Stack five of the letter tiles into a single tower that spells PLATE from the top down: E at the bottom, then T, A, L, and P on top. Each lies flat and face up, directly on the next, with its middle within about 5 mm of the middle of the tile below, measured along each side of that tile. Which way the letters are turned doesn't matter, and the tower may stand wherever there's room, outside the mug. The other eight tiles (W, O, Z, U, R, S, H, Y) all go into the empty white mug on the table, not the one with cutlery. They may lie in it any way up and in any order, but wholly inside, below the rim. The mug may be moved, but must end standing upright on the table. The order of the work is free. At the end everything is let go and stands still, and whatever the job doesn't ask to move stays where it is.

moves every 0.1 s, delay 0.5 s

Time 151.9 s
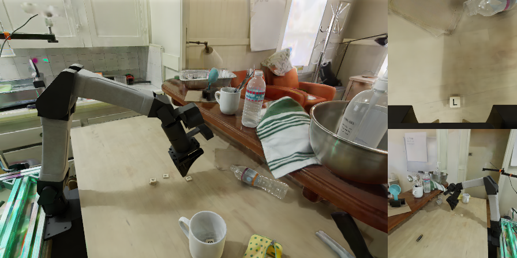C528 R495615385537592515539499408035

R510494500500499497500
R510494499500499497500
R510494499500499497500
R507496499
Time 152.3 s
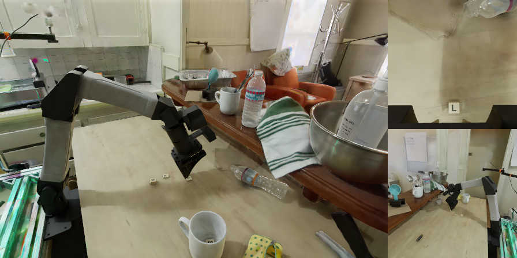C528 R497617385537592515540500408035

R505498499
R503499499
hold
hold
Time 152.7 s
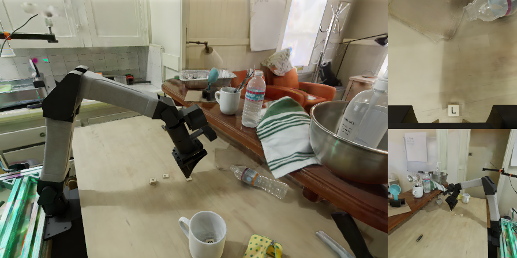C528 R498616385538591516540499408035

hold
hold
hold
R501505501
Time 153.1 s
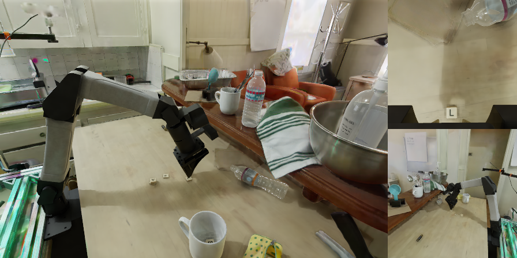C528 R499616385539591516540499409035

R502509501
R501512500
R498514499
R496512499
R494513498
R493515498
R492517498500500503500
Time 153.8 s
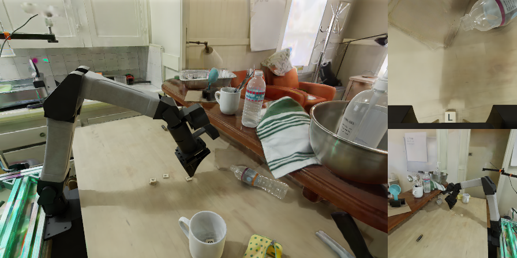C528 R502616385541590516540498409035

R489518498500500504500
R488516498499500505500
R489514498499500505500
R490512499499500504500
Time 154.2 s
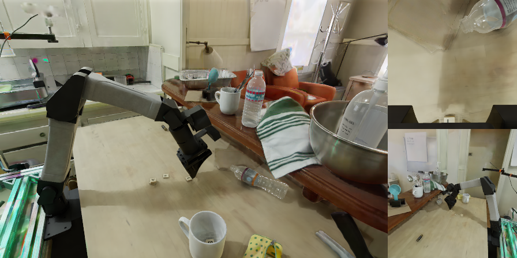C528 R503617385543589517540498409035

R490511498500500504500
R490510498500500504500
R491508499500500503500
R495505500
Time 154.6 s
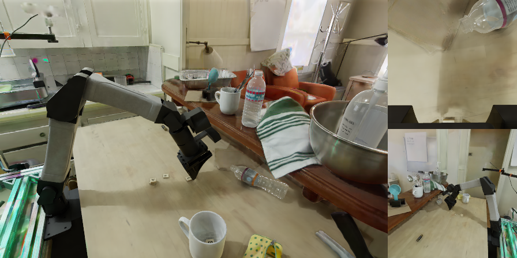C528 R503619385543589517540498408035

R497502500
hold
hold
R499500500500500500475
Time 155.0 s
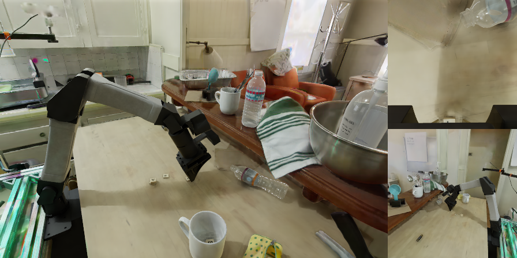C528 R502621385540590516540499409035

R499500500500500500475
R500500500499500500489
R499500499499500500495
R500500499499500500495
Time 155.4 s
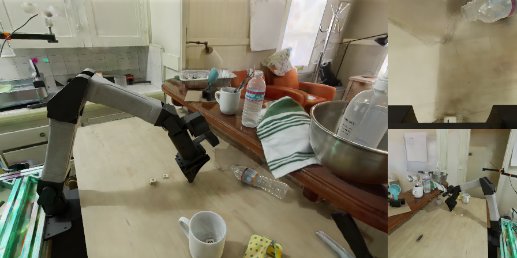C528 R501622385540590516540499409035

R500500499499500500495
R507482501501500494505
R514465503502500488500
R511450504503500488500
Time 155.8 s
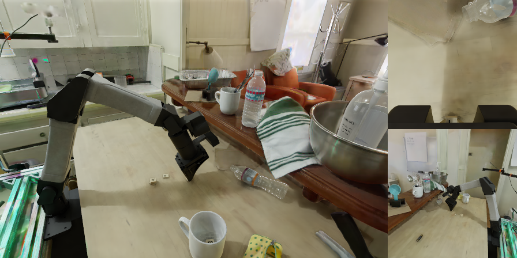C528 R501622385539590517541499409015

R505436504503501488500
R491440501502503492500
R481449498502505494500
R476462496501505497500
R470477496500507498500
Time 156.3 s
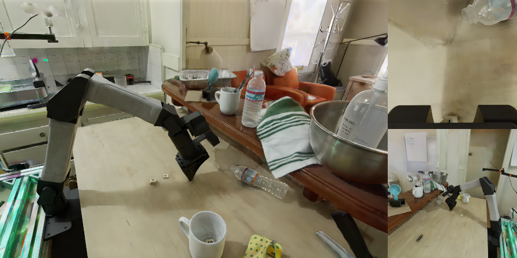C528 R501619385541590517541499409015

R463490495500508500500
R457495494500508501500
R472492497500506499500
R476492498500506498500
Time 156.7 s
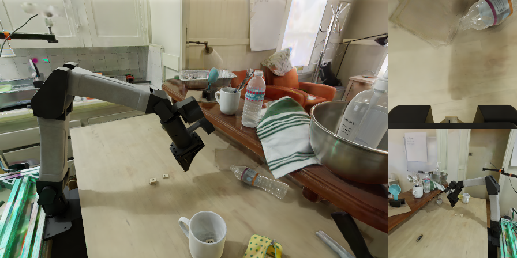C528 R496607383543589517538499408015

R476495498500505498500
R474498498500505499500
R479495499501504498500
R487493500501504497500
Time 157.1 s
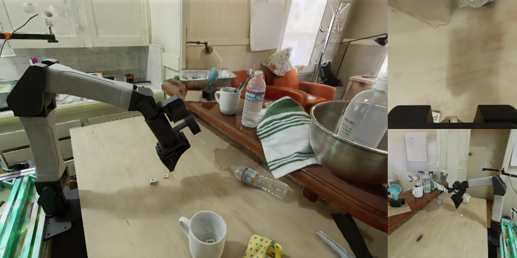C528 R483608380540591513532499405015

R490494501501502496500
R492496502501502496500
R493496502501501496500
R495495502501501495500
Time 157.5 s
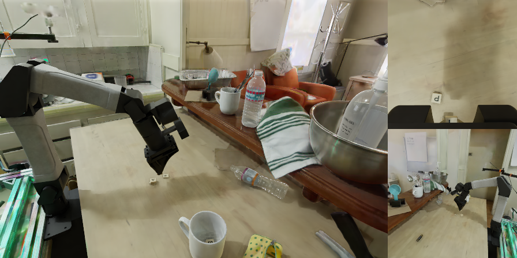C528 R474611378538592510528499404015

R497495502501500495500
R496495502500500495500
R496495503500500496500
R498493503500500496500
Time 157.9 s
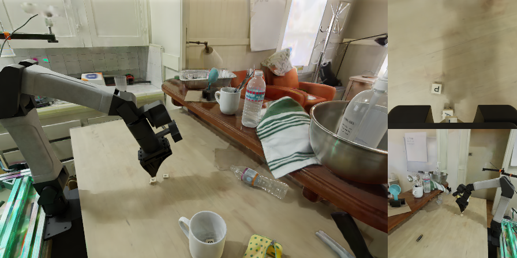C528 R470613378538592510526500403015

R501491503501500496500
R503490503501501495500
R503490503501500495500
R503490503501500496500
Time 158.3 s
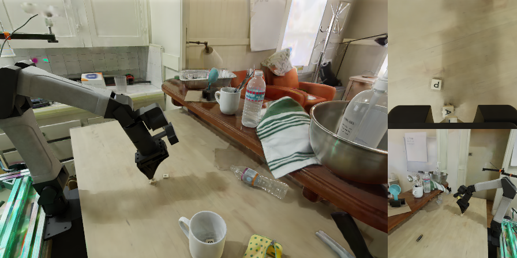C528 R468615377538592510526500403015

R503490503501500496500
R503491503501500496500
R503493502
R502496501
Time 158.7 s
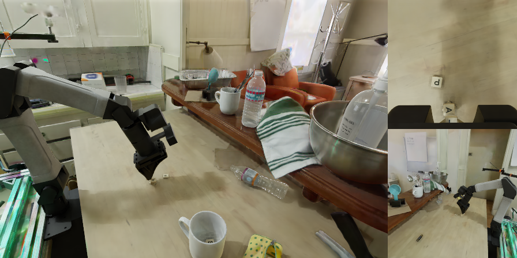C528 R467615377538592510526499403015

R502498500
R501498500
R501498500
hold
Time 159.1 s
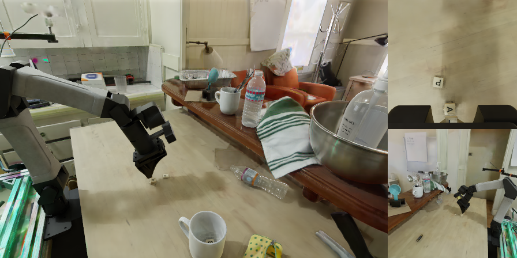C528 R468613378541591511526500403015

hold
R501498500
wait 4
R504503501
R506506502
R506509502
R504512502
R501516501499500504500
R499520500499500505500
R497521500499500505500
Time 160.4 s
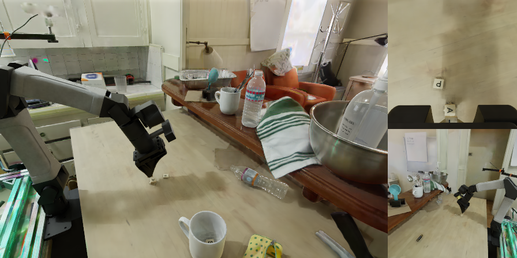C528 R469612378543589511526500403015

R495520499498500505500
R492521499498500506500
R491521498498500507500
R491520498498500507500
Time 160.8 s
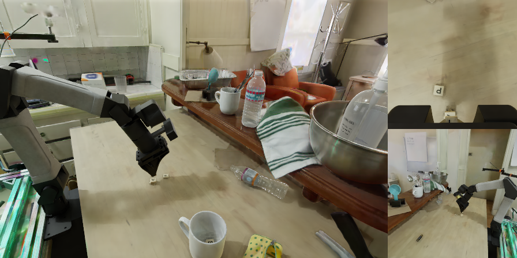C528 R471613379546588512526500403015

R492519498498501507500
R492519498498501507500
R493515498499500505500
R495508499
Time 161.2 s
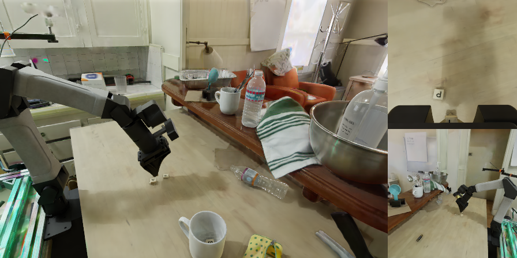C528 R472613379547588512526499403015

R499502500
hold
hold
R500500501500500500520
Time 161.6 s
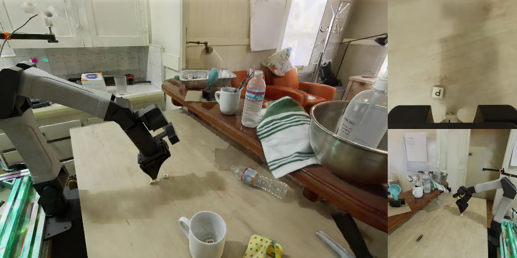C528 R470617379542590510526499403015

R500500501500500500520
R500500500500500500513
hold
hold
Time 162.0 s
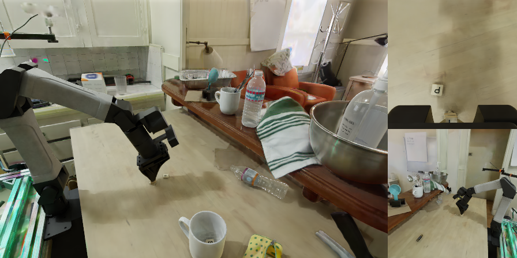C528 R470618379542590510526499403015

hold
hold
R502487501502500495500
R503475501503500491500
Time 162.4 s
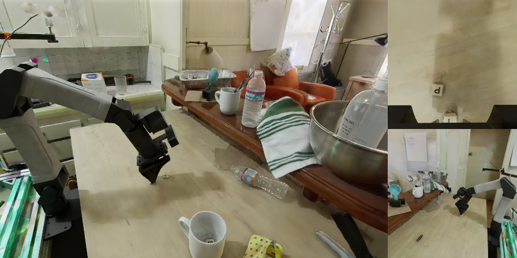C528 R470618379542590510526499403035

R506467504503501491500
R508462507502501493500
R511468511501504498500
R516473513501507499500
R520489513501509500500
R519501512500510502500
R516503509500509501500
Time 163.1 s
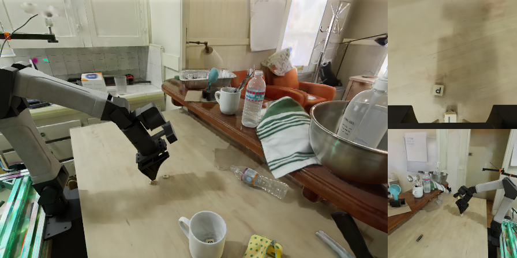C528 R470613379544589511526499403035

R514502507500507500500
R512501504500505498500
R511500504500503497500
R509500503500502498500
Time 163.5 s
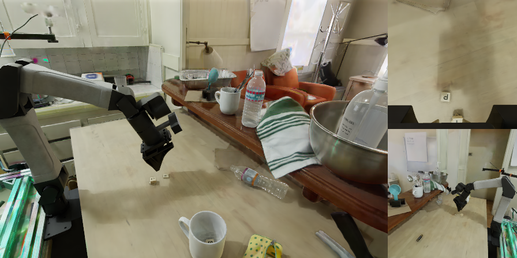C528 R474610384543590509520500402035

R507502502
R506504502
R506504501
R503505501
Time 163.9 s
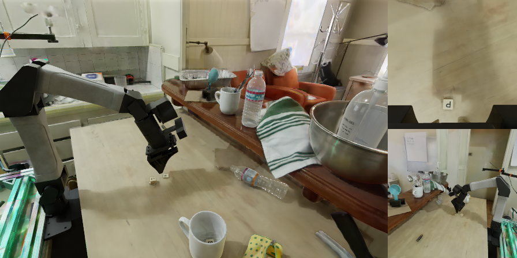C528 R476613386542591506515500401035

R501504500
R499503499
R499502498
R499502498
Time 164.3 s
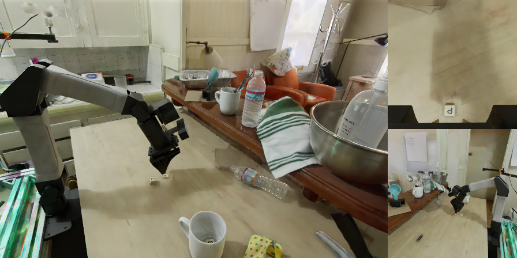C528 R478615387543590507515500401035

R499502498
R499502499
R499502499
hold
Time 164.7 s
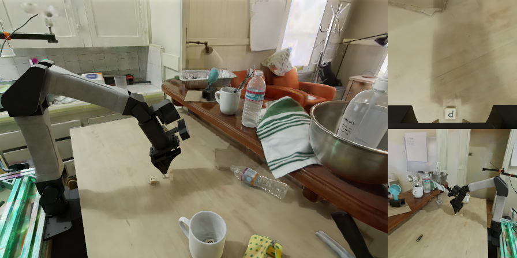C528 R479615387543590507515500401035

hold
hold
hold
R501505501
R502508501
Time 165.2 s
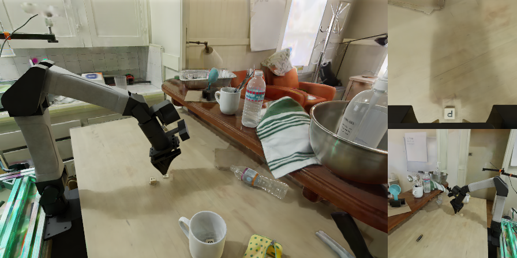C528 R478616386543590506514500401035

R502511502
R501510501
R501506501
R500505500
R501506501
R500508500
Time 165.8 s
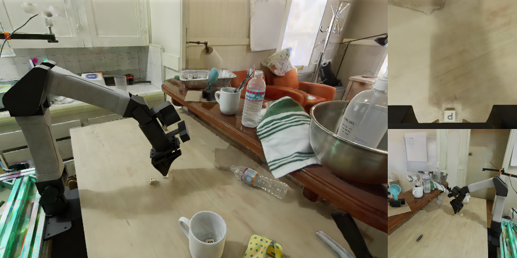C528 R479618387543590506514500401035

R500507500
R499503500
hold
hold
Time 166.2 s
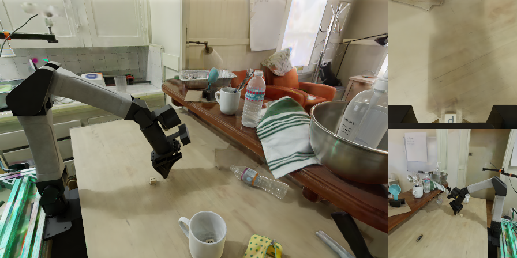C528 R480620387543590506514500401035

hold
R501500500500500500475
R501499500500500500475
R500499500500500500489
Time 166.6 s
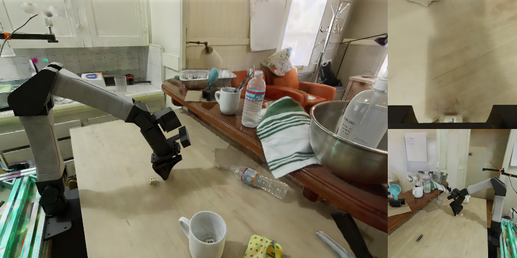C528 R479622387543590506514499401035

R500499500
R501500500500500500495
R501500500500500500495
R508482503502500494505
R516465506504500487500
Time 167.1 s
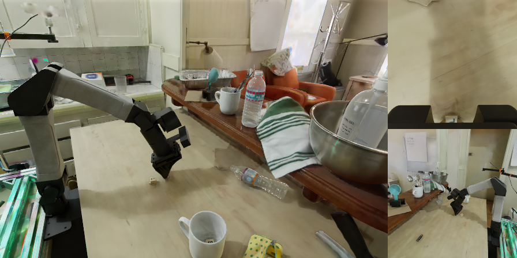C528 R479622387543590506514499401015

R515453504504500487500
R513442501504499488500
R499444495502497493500
R487453489500494497500
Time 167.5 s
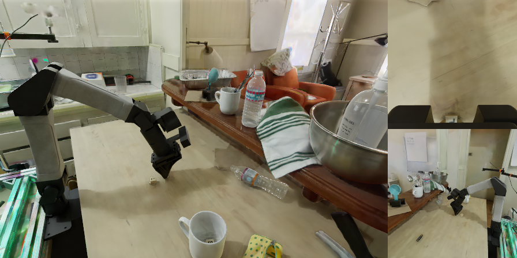C528 R479622387543590506514499401015

R479470484500493499500
R481481484500492499500
R482489484501493499500
R483496488500494500500
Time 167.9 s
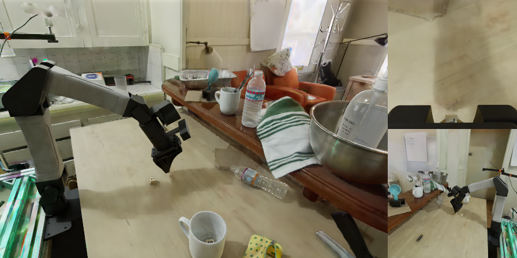C528 R480612387547588507514500401015

R486501491500495501500
R489502492501497500500
R490502492
R492501493502498499500
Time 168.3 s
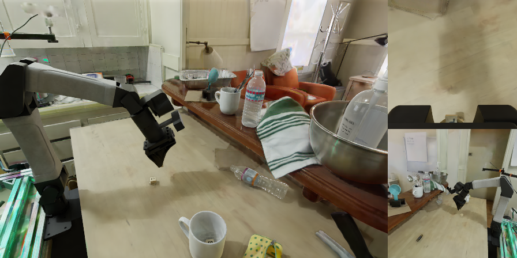C528 R474607383545589508520498402015

R495498495502498498500
R495498495502498498500
R495498495502498498500
R496498495502499498500
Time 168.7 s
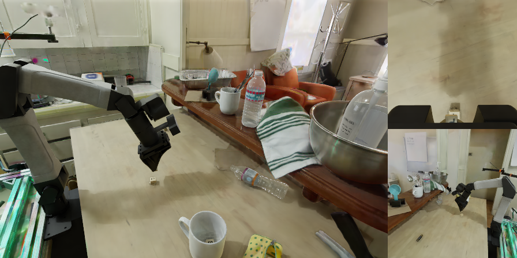C528 R470610380541591507522498403015

R498496496502499497500
R499494497502499497500
R499492498502499497500
R500492498502499497500
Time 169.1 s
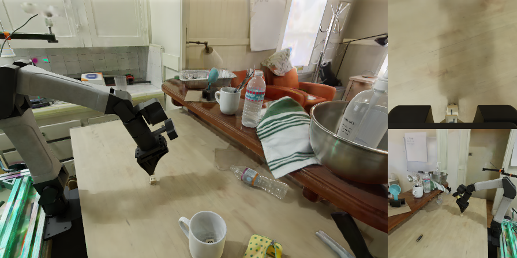C528 R468612379540591508523498403015

R500492498502499497500
R500492498502499497500
R500493499501499497500
R500497500
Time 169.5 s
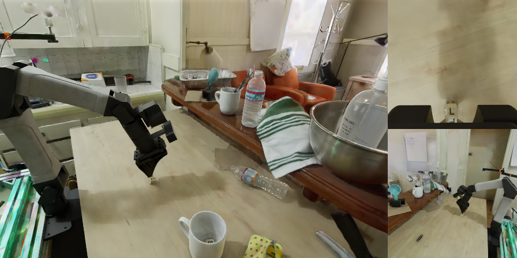C528 R467613379539592507523498403015

hold
hold
hold
hold
hold
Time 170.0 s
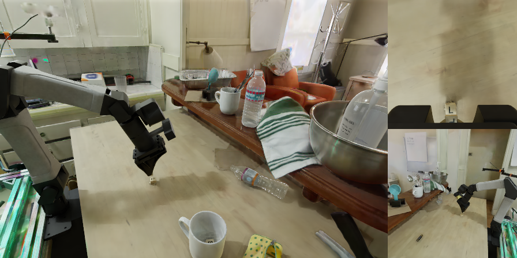C528 R468611378542590509524499403015

R503504500
R505507501
R505509501
R504511500
R502514500499500503500
R500517499499500504500
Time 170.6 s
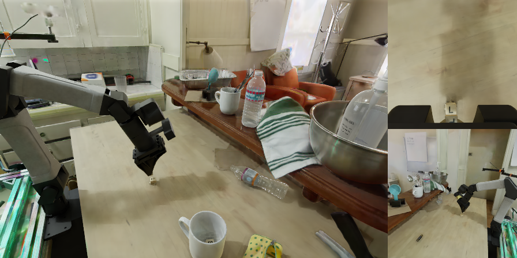C528 R468611378542590509524499403015

R499518499499500504500
R499515499499500504500
R499511499499500503500
R500508499
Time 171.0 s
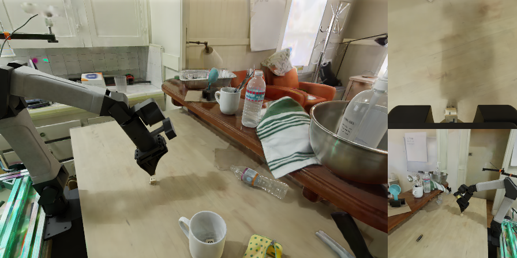C528 R470612379545589510524499403015

R500508499
R499507499
R499507500
R499506500
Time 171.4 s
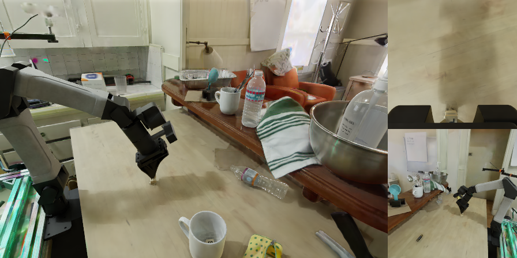C528 R470615379544589510524499403015

R500504500
hold
hold
hold
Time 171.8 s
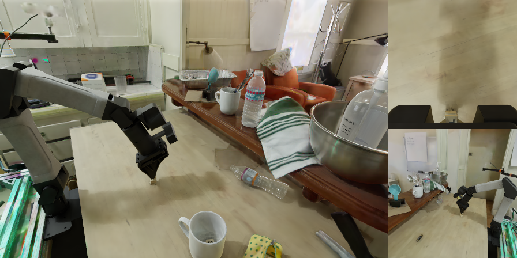C528 R470615379543590510524499403015

hold
R500500500500500500520
R500500500500500500520
R500500500500500500513
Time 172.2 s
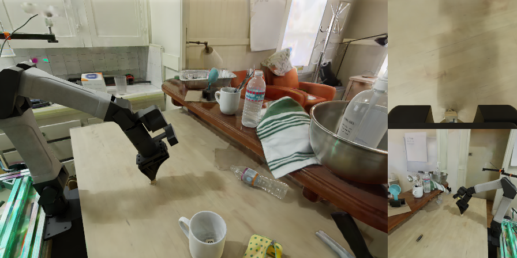C528 R470617379542590509524499403015

hold
hold
hold
hold
R502487500502500495500
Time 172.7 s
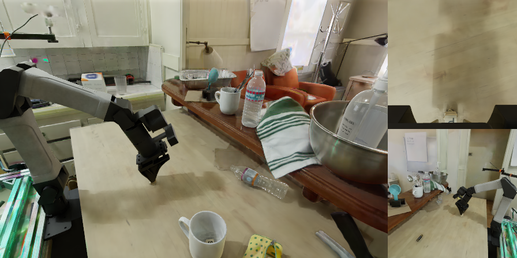C528 R470617379542590509524499403035

R503474501503500490500
R501468500503500490500
R498465500502500492500
R494468499501500496500
R495467499501500496500
R499466500502500494500
R503467501502500494500
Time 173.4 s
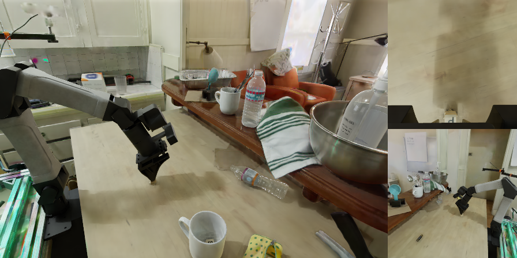C528 R470613379546588510524499403035

R505474502501500495500
R505480502501500495500
R504484502501500495500
R503486501501500496500
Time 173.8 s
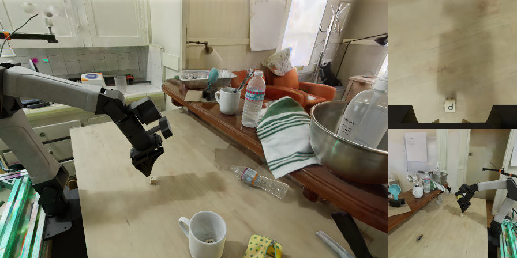C528 R466608377544589510524499403035

R503486501501500496500
R503486501501500496500
R503487501501500496500
R502491501501500497500
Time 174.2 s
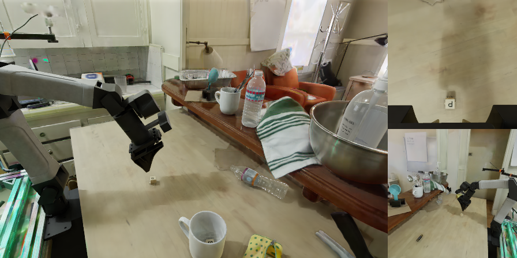C528 R466605378545589510524499403035

R501495501
hold
hold
hold
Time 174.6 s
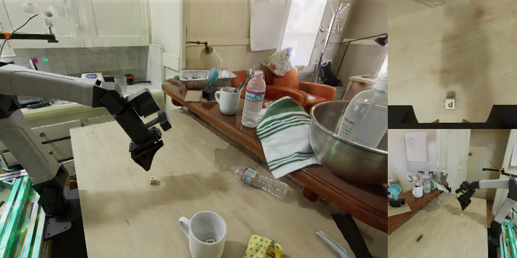C528 R467603378546588511524499403035

hold
hold
hold
hold
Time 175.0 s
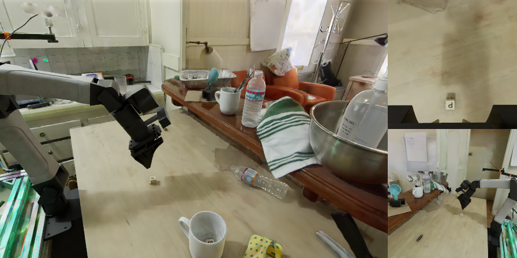C528 R467602378548587511524499403035

hold
hold
hold
hold
